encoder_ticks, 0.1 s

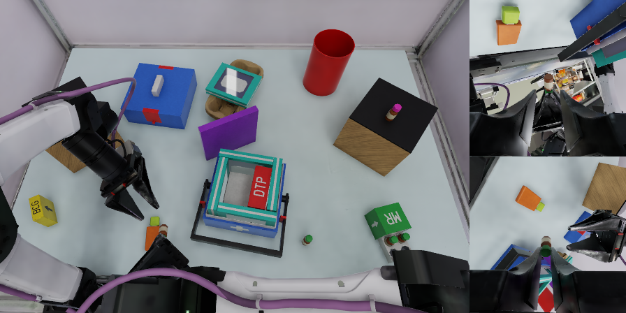R joints 89 108 80 -26 24 -59, 100 151 129, 42 53 -74, 47 57 67, 14. L joints -4 100 64 -79 33 -22, 174 193 124, -37 -54 -76, 50 -80 33, 35. Camera 0 -2 707, 45 2 -89, 2 -100 -1
3061,3275,2955,1753,2323,1375,14,2005,3180,2779,1144,2429,1802,35

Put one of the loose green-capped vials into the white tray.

3060,3177,2915,1653,2356,1521,0,1993,3072,2816,1152,2408,1891,36
